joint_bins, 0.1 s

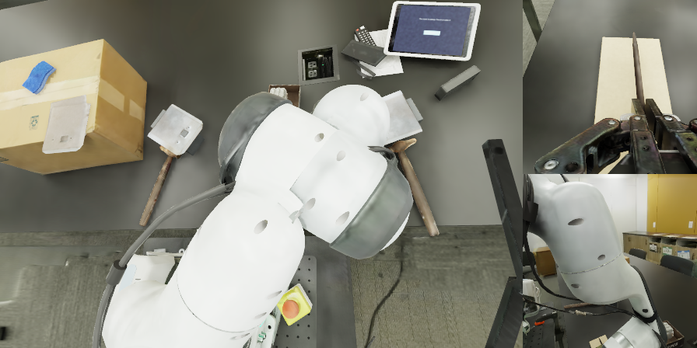R joints -41 55 9 -115 41 125 14, 392 -79 49, -5 79 -61, 100 6 1, 10. Camera 147 -203 954, 28 20 -94, 3 -98 -20

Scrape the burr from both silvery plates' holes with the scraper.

130 123 131 126 128 128 131 0
